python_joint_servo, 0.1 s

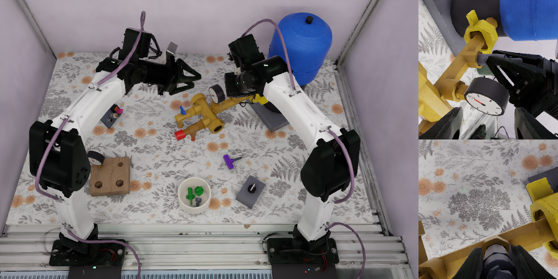R joints 27 106 104 -55 9 14, 432 -116 226, 54 10 -84, 18 -98 -1, 20. L joints -20 108 98 -31 50 -47, 415 14 272, 19 -89 -43, -6 -44 90, 41. Camera -161 4 956, 49 -4 -87, -1 -100 4
right.servo_j([0.479, 1.854, 1.811, -0.959, 0.150, 0.242])
right.gripper.move(0.020)
left.servo_j([-0.355, 1.892, 1.710, -0.541, 0.874, -0.828])
left.gripper.move(0.041)

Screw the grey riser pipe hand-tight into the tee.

right.servo_j([0.491, 1.858, 1.818, -0.978, 0.182, 0.314])
right.gripper.move(0.000)
left.gripper.move(0.042)
